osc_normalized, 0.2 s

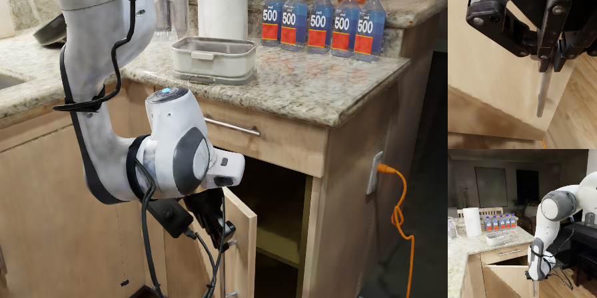R 605 40 -241, 26 -12 -96, -43 -90 0, 13. Camera -39 -345 328, 78 46 -43, 51 -86 0

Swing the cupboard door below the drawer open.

[-0.236, 0.263, -0.001, 0.015, 0.027, -0.156, 1.00]
